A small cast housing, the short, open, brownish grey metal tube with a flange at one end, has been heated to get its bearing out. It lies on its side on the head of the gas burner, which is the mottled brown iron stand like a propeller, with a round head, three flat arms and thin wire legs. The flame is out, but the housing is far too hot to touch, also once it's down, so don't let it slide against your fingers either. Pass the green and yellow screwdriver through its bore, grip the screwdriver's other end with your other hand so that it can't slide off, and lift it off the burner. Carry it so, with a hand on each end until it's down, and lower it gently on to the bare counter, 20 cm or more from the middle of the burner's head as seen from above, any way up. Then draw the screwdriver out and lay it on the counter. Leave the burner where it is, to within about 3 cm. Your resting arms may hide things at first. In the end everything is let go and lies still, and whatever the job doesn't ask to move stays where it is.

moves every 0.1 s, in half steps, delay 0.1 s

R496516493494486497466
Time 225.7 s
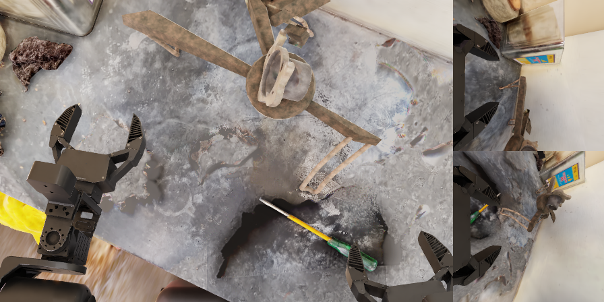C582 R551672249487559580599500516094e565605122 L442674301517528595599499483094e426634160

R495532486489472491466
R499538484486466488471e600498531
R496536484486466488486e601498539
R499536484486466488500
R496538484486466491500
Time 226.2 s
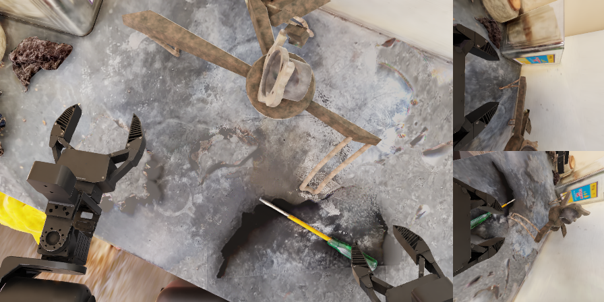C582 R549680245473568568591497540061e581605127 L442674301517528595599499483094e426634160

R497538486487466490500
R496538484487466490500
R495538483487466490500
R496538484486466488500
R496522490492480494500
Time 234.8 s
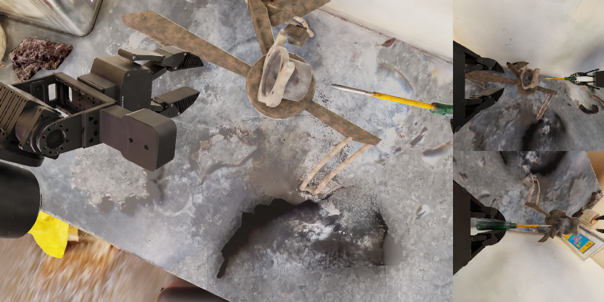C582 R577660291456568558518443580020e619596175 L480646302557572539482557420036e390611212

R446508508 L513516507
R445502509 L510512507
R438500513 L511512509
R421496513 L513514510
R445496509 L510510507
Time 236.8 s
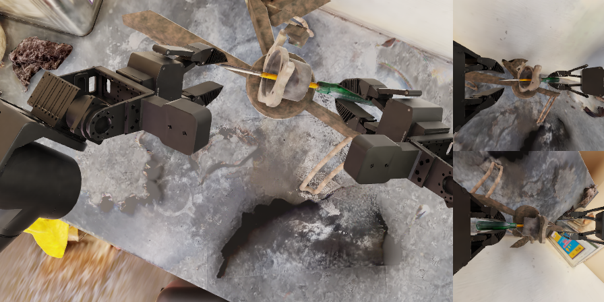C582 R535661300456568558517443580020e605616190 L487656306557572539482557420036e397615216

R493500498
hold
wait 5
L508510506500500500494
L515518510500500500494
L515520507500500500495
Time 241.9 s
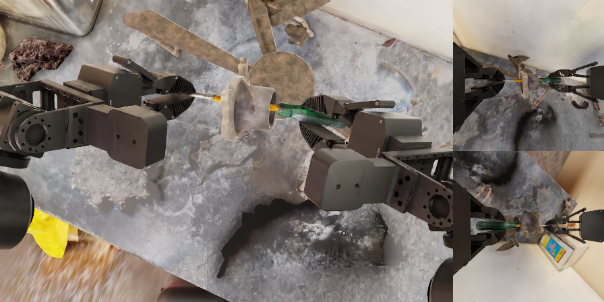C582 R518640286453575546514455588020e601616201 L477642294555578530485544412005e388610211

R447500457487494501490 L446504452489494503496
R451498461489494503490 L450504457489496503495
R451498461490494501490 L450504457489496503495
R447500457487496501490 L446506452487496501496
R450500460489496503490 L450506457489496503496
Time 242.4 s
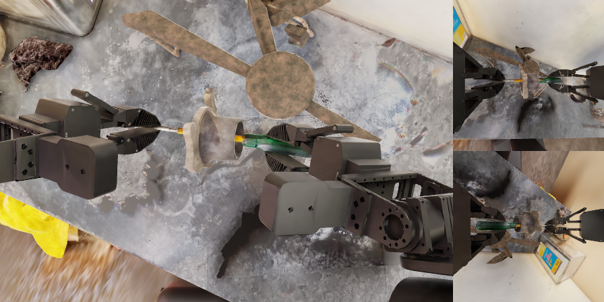C582 R507640276450579536512465593020e595617209 L465642282554581523488535407005e379604201

R451504461490496501490 L450510457489496503496
R450508457489494500490 L447514451489496503496
R453508460490494501490e457516519 L450514457489496503496
R454516461490496501490e456522506 L453522457489498503496
R451528455487498501490 L450532454489498503496
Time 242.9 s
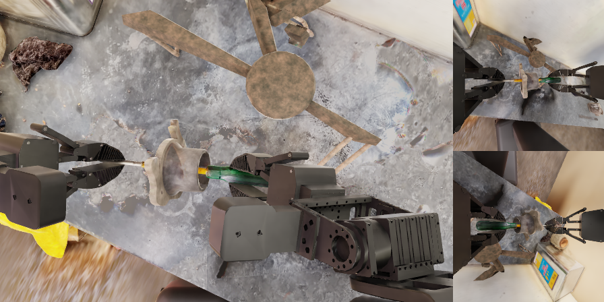C582 R495642266449581527509474596020e587620215 L453644271552584517490525404005e371595191

R457528455487498501490 L456534454489498503496
R462536461490498501490 L462542461491498503496
R467550463493500501490 L465556464491500503496
R471550461493500501490e468538447 L470556463490500501496
R481556469494500500490e473538432 L479562473493502501496
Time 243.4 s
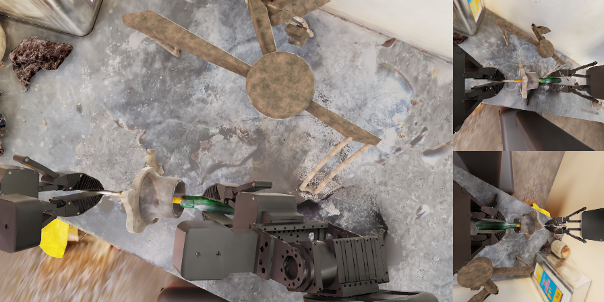C582 R486651257448583521510482598020e579625212 L444653261551585511490518402005e367586183

R486568474494502500490 L488572481496504501496
R492566477496504501490 L493570484
R495564477497504500490 L496568487497504500496
R498568480497506500490 L497572489497506500496
R498566480e488514430 L497570489
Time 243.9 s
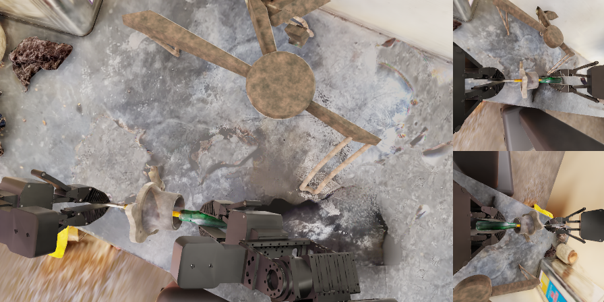C582 R484667252448583521513483598020e576632195 L442669257551586507487516402005e369591181

R497568483497504500490e488510436 L499570490499504501496
R497572483 L497574491
R499562484497502500490 L499564493497502500496
R499562490 L497564494
R497568494 L496570499
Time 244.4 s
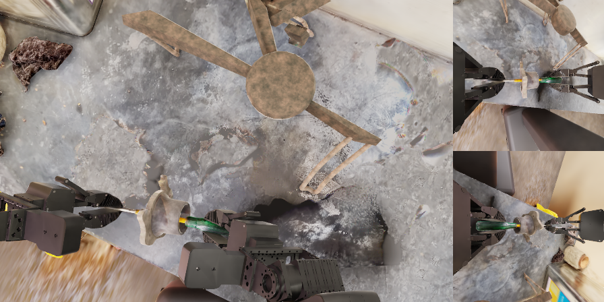C582 R484683249449583522516483597020e574634182 L442686256551586505484516403005e374601181

R499548493 L499550496
R499536493 L499536496
R496536499 L497536500
R506540492 L506540494
R516534490 L514534495
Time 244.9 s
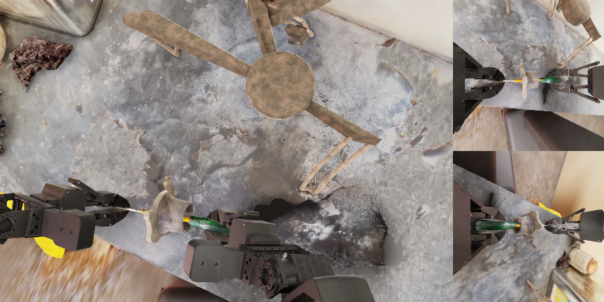C582 R484695249449583522516484597020e574634179 L442697256551586505484515403005e378608182

R523530492 L523530495
R521528490 L523530492
R514522489 L514522492
R510518490 L510518493
R509518492 L510518493
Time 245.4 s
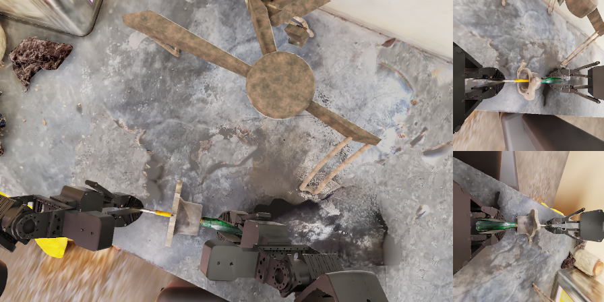C582 R489700248449583523516483597020e577633177 L447703255551586505484516403005e382612182

R509518492 L510518493
R506514492 L507516493
R503516492 L504516493
R502518493 L503518494
R502518493 L503518494
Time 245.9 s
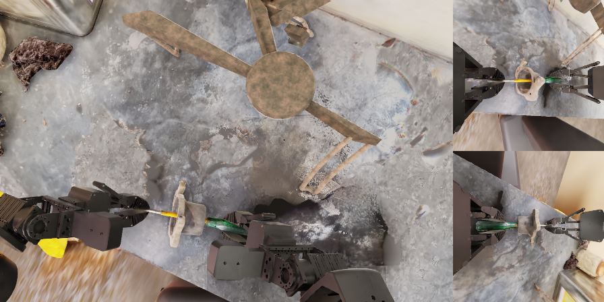C582 R491704248449583523516483597020e578632176 L449706255551586505484516403005e384614183

R500512492 L500512494
R500506492 L500508494
R499504493 L500506494
R499504493 L499504496
R497504491 L499504496
R497504491 L499504496
R497504494 L499504496
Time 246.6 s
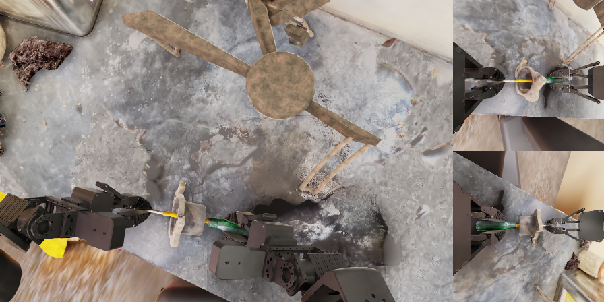C582 R491705248449583522516484597020e578632176 L449708255551586505484515403005e385615183

R497502494
R499502496
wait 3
L499500499500500500521
L499498499500500500521
R530500496 L492486500500500500517
R562500501 L484472498500500500506
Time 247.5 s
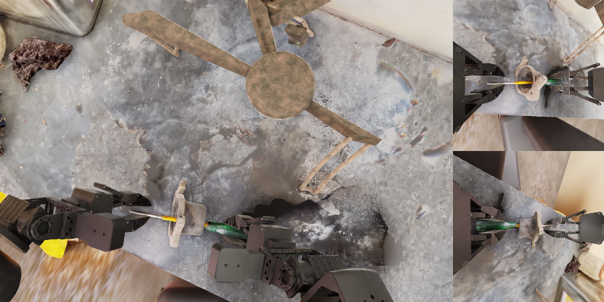C582 R491705246448583521515485598020e579632175 L449708254551586505484515403021e384615183

R555502505 L487480498
R551498504 L490480496
R559490504 L490476490
R582496507506504497490 L485470493
R578496506504504499490 L487466490
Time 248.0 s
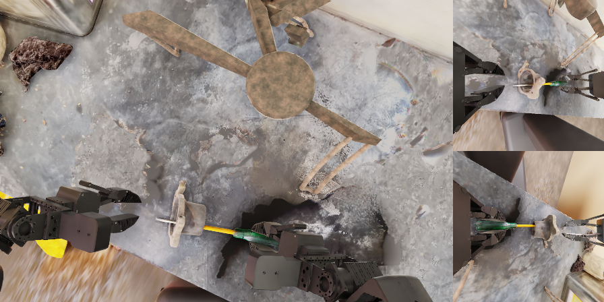C582 R505706243448583520515486598020e589627171 L445701255551586506484516403024e380610182

R578496503 L487460490
R579494504 L487456490
R551494509 L493474490
R547500508500502497490 L493472490
R548502506496502499490 L490464490
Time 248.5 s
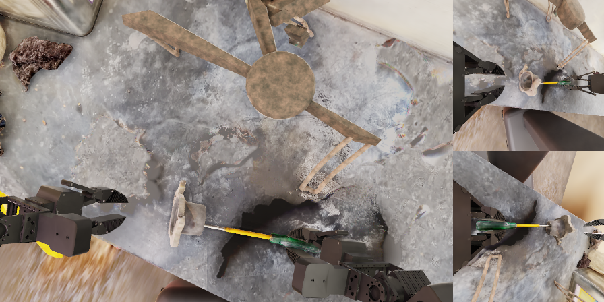C582 R520706240449583520515487598020e599619167 L442692255551586506484516403024e375604180

R558508508494502497490 L489462494
R544504511 L493474490
R535506511497502497490 L499488490
R530506510494502497490 L500498492
R527506513494502497490 L503502492
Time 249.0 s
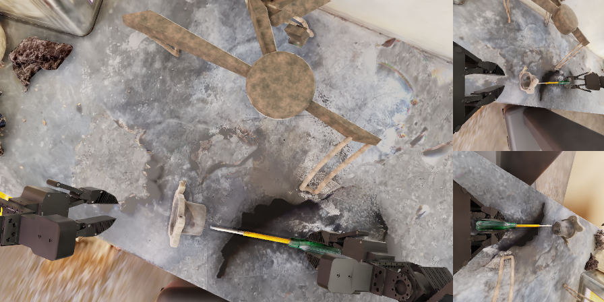C582 R529709238449585514515493599020e603616167 L440685255551586506484516403024e372598180

R525504517497502497490 L503502492
R521502516497502497490 L503502492
R521502516497502497490 L503502492
R521502516499502499490 L502502493
R521502516499502499490 L501500496
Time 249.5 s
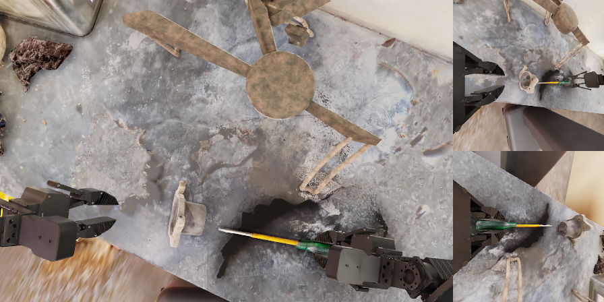C582 R533711238450586508515500599020e603616169 L440685254551586506484516403024e372598180

R517500517500502497524
R514502517503502497524
R511500517503502497520
R508498517504500499508
R507496516
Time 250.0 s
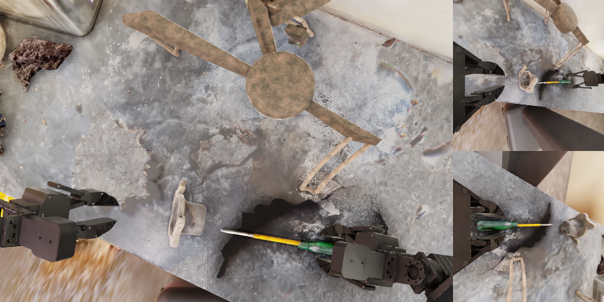C582 R535711238450586506516502599041e604616170 L440685254551586505484516403024e372598180

R508498514
R505498511
R503498509
R501498504
hold
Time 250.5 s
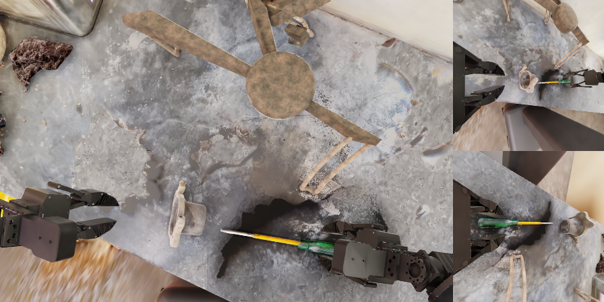C582 R535711239450586508516500599042e604616170 L440685254551586505484516403024e372598180

hold
hold
R501464499
R503428500
R507406499
R513400496
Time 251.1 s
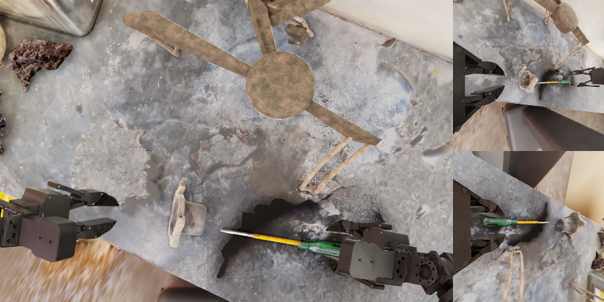C582 R537702240451587508516500599042e607612169 L440685254551586505484516403024e372598180

R510440496
R500480497
R497500491
R497500494
R499502496
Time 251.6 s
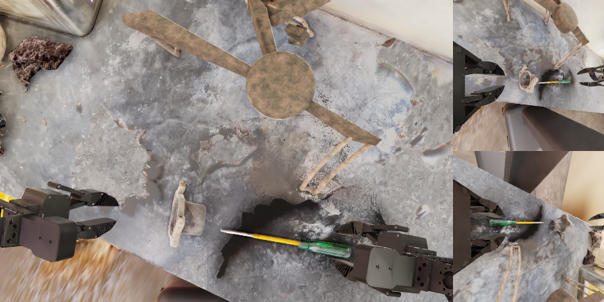C582 R538691240450586509516499599042e611607168 L440685254551586505484516403024e372598180

hold
hold
hold
hold
hold
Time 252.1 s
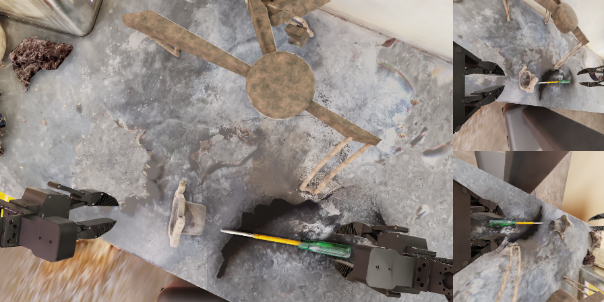C582 R538692240450586508516500599042e611607168 L440685254551586505484516403024e372598180

hold
hold
hold
hold
hold
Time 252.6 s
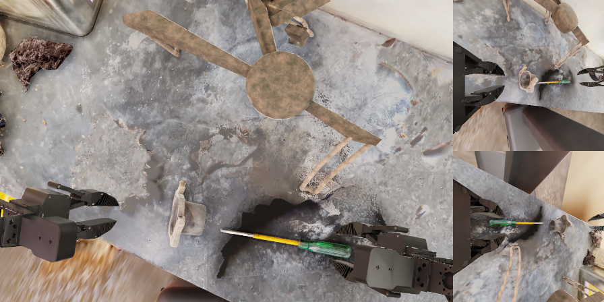C582 R538692240450586508516500599042e611607168 L440685254551586505484516403024e372598180

hold
hold
hold
hold
hold
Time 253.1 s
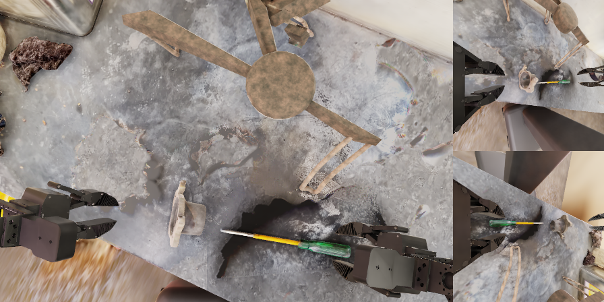C582 R538692240450586508516500599042e611607168 L440685254551586505484516403024e372598180

done
